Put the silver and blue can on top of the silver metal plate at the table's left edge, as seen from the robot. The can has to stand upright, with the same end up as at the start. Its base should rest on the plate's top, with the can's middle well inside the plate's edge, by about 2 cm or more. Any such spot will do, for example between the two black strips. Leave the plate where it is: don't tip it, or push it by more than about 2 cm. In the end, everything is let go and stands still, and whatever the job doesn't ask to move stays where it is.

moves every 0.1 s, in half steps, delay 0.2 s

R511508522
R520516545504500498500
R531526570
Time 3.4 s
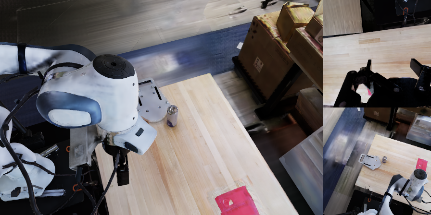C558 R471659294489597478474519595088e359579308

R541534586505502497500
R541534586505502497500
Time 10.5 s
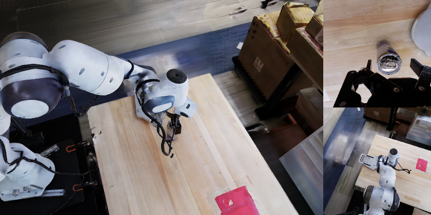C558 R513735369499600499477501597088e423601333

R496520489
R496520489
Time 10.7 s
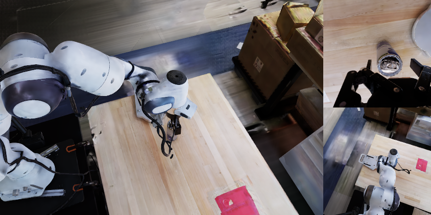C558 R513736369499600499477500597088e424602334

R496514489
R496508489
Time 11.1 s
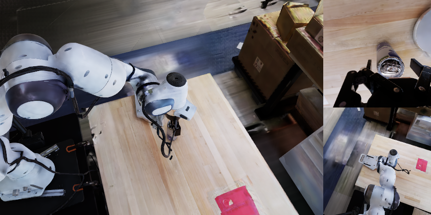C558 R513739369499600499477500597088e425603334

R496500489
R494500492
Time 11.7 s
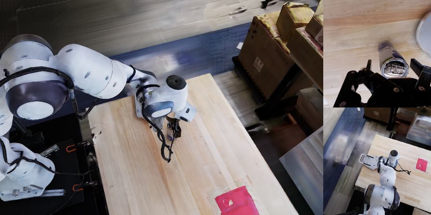C558 R513740367500600500475500597088e425603334

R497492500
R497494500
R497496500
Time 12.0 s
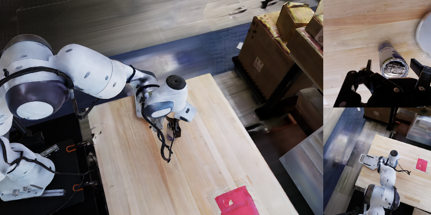C558 R513740367500600500475500597088e425603334

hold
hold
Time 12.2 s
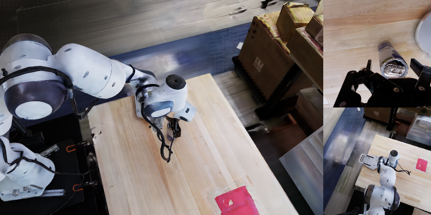C558 R513739367500600500475500597088e425603334

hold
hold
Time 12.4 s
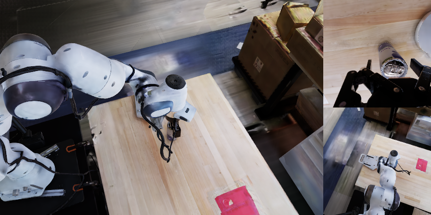C558 R513739367500600500475500597088e424602334

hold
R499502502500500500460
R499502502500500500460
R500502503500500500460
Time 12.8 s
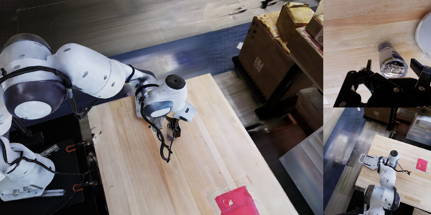C558 R512739367500600500475500597088e424602334

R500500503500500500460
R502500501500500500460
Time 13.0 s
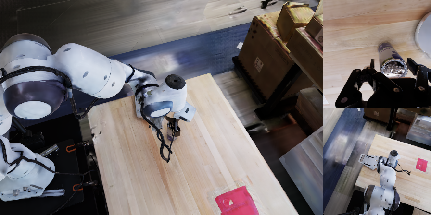C558 R512739367500600500475500597071e424602334

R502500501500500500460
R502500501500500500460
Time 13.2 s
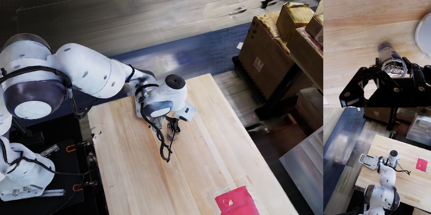C558 R512739367500600500475500597055e424602334

R502500501500500500460
R502500501500500500460
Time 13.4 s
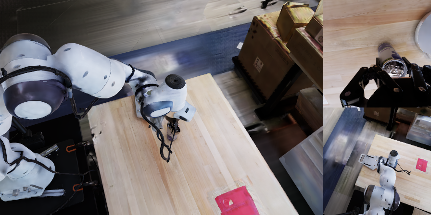C558 R512739367500600500475500597054e424602334

hold
hold
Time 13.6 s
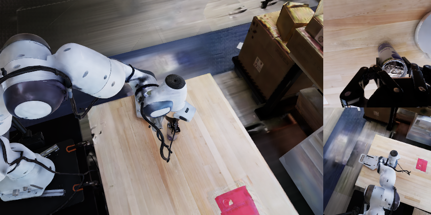C558 R512739367500600500475500597054e424602334

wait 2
R500480503
R498460506
R488432524
R477406541
R462406559
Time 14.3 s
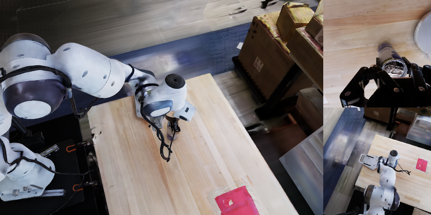C558 R512738368500600500474500597054e424602334

R451418571
R446434575
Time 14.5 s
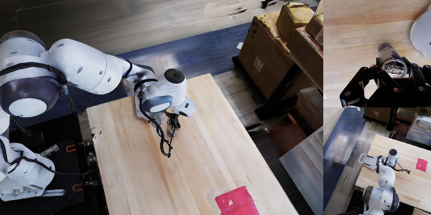C558 R512733371500600501473500596054e421600334

R456458547
R457472545496506502490
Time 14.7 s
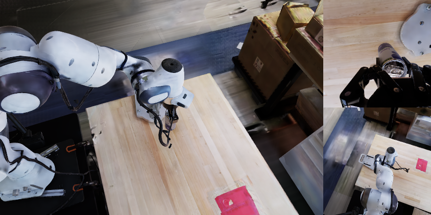C558 R509727377501600501473499596054e418597335

R458480548496506502490
R453482560496506502490
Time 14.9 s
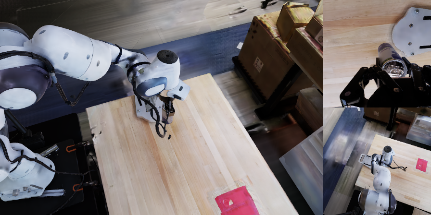C558 R506724383500600501473499596054e416596336

R462482546
R462486549
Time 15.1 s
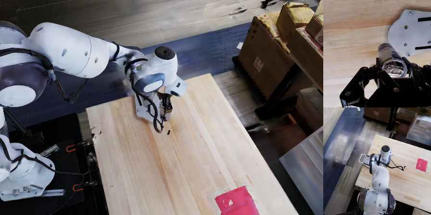C558 R503723387500600501473499596054e415595337

R461490551
R457494561
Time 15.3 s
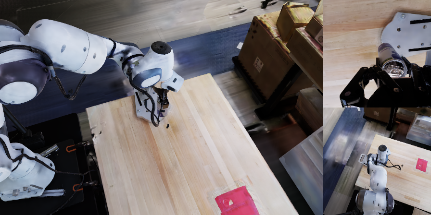C558 R500723393499600502474498596054e414595338

R469494544
R470500543
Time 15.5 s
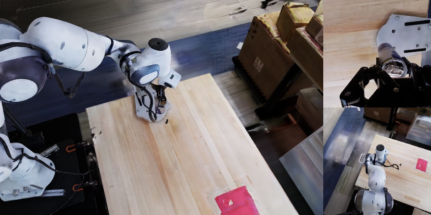C558 R498723396499600502474498597054e413595339

R477508538494502498490
R478512536494502498490
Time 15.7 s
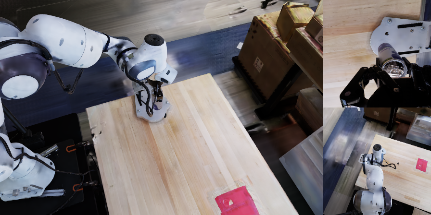C558 R494723401499600502474498597054e412595341

R481514536494502498490
R491512526
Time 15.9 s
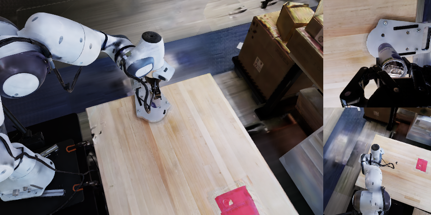C558 R491723406499600502474498596054e411595342

R499512523
R506512518
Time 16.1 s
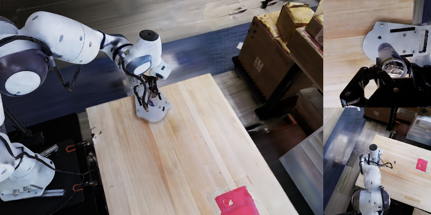C558 R488725408498600501474498596054e411596344

R509512518
R510514519
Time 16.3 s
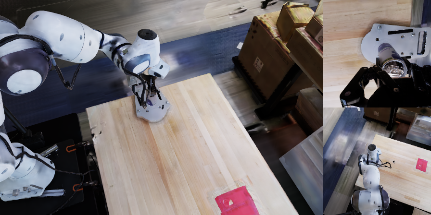C558 R486725410498600501474499596054e411596344

R512512520498504496490
R513512521499504494490
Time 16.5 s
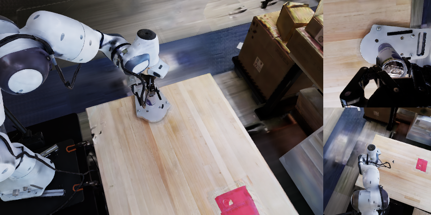C558 R485726410498600500474499596054e411596345

R515512523499502494490
R516510518499502494490
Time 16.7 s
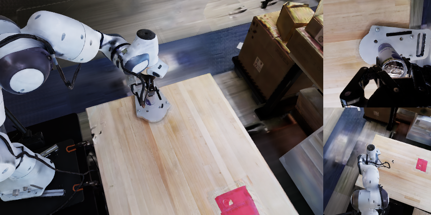C558 R485727411497600500474499597054e411597345

R517506514498502496490
R520504511498504496490
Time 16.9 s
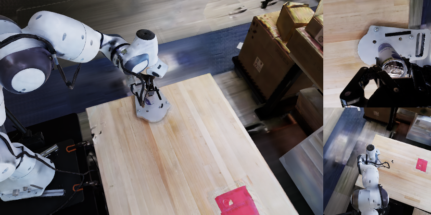C558 R484728412498600501474499597054e412597346

R521500509498504496490
R519500508497502495490
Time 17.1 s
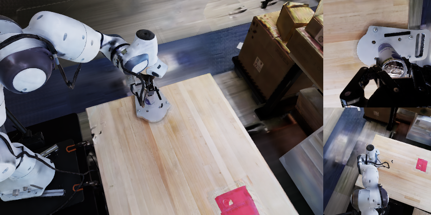C558 R484729413497600501474499596054e412598346

R519500508497502495490
R515500507
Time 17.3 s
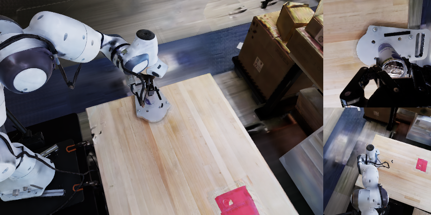C558 R484729413497600501474499597054e412598346

R509502505
R504502501
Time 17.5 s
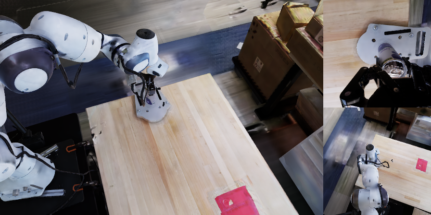C558 R485728413499600500474499597054e412598347

hold
hold
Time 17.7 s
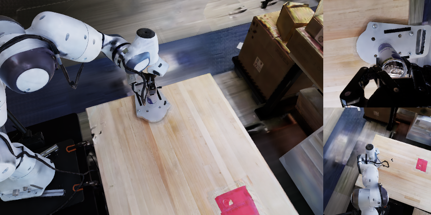C558 R486729414500600500475500597054e413599347

hold
hold
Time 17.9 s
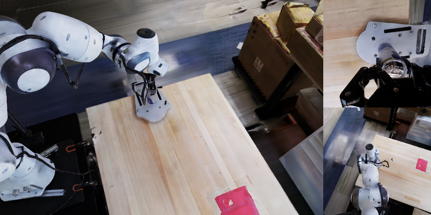C558 R487729414500600500475500597054e413599347

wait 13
R500504500
R500510500
R500512500
R500518500
R500524500
R500528500
R500532500
R502534501
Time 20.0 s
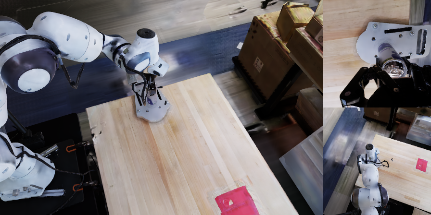C558 R486729414500600499475501597054e413599347

R503532503
R505532504
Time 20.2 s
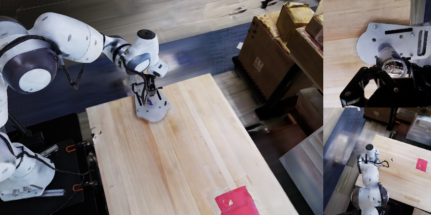C558 R486731414499600499475501597054e414600348

R508532506
R509530508505500497490
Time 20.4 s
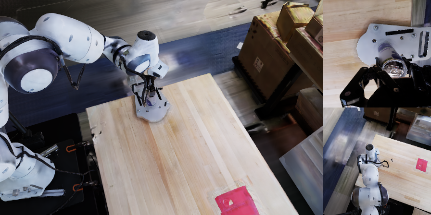C558 R486732413498600498475502597054e414600348

R509532508505502497490
R509534508505502497490
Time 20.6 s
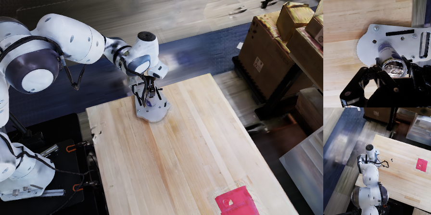C558 R485733413498600498475502597054e414601348

R509532508
R500500500500500500490
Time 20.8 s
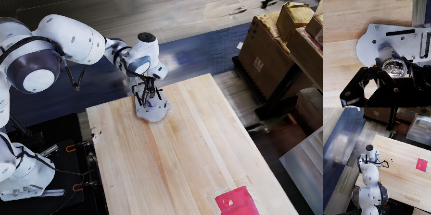C558 R486734413498600498475501597054e415601348

hold
hold
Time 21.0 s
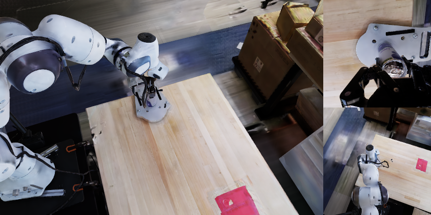C558 R486734413498600498475501597054e415601348

hold
R500500500500500500521
R500500500500500500521
R500500500500500500521
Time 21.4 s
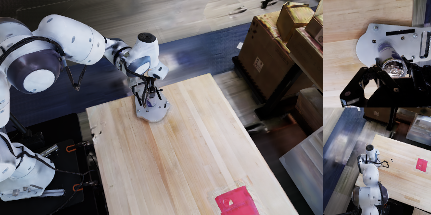C558 R486734413498600498475501597054e415601348

R500502500500500500515
R498506499500500500506
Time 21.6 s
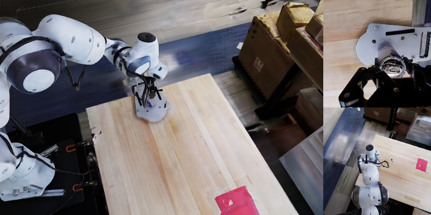C558 R486734413498600498475501597059e415601348

R498508499
R498508499
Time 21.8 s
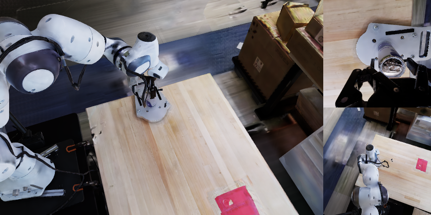C558 R486733413499600498475501597075e414601348

R498508499
R498508499
R498508499
R500506500
R500504500
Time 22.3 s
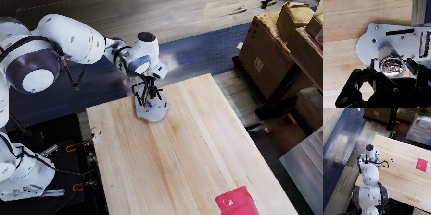C558 R486733413499600498475501597075e415601348

R502482501500500500513
R503460503500500500513
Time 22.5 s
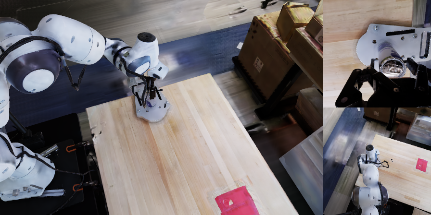C558 R485734413498600498475501597075e415601348

R503420503500500500511
R503384503
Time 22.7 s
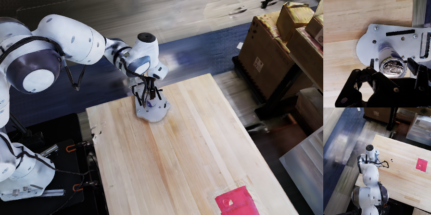C558 R485734413498600498475501597081e414601348

R500366503
R497362503
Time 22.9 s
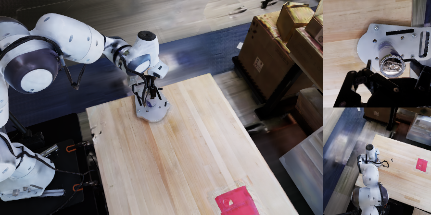C558 R486730413498600498475502597088e413599347

R492402504
R489442504
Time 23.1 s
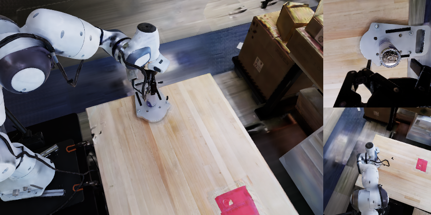C558 R487721413499600497475503597088e410596345

R488476505
R489494507
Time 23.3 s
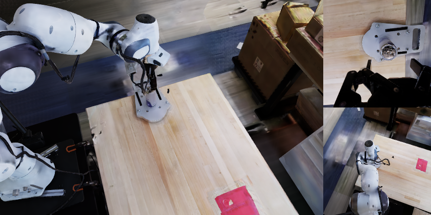C558 R487713413500600497475503597088e408594343

R489498507
R491498508
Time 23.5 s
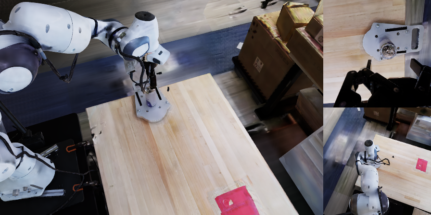C558 R487711413500600497475503597088e407593343

R492496506
R496496505
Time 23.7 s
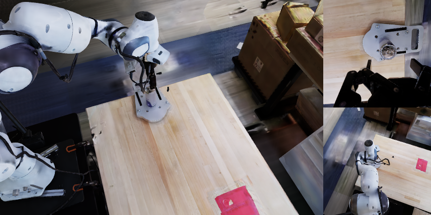C558 R487711413500600497475503597088e407593343

R499496502
R503496500
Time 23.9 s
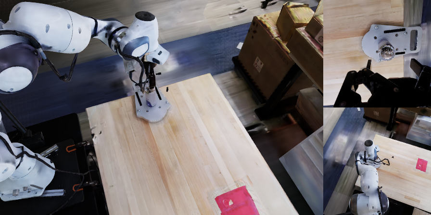C558 R486711413499600498475502597088e407593343

R503496500
R503496500
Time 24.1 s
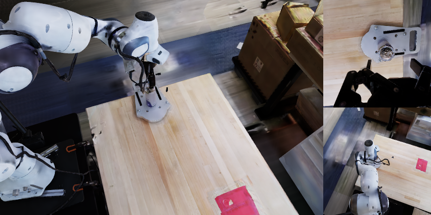C558 R486712414498600498475502597088e407593343

R503496500
hold
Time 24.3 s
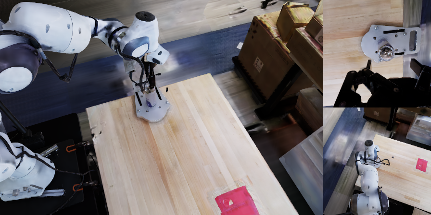C558 R486711413498600498475501597088e407593343

hold
hold
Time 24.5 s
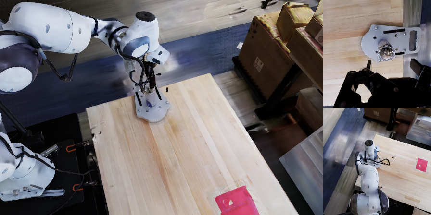C558 R486711413498600498475501597088e407593343

hold
hold
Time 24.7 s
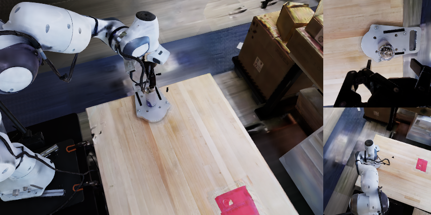C558 R486711413498600498475501597088e407593343

hold
hold
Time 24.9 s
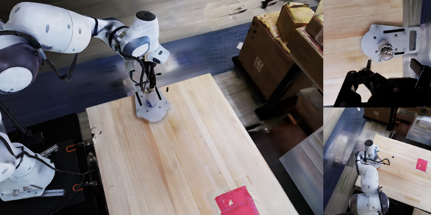C558 R486711414498600498475501597088e407593343

hold
hold
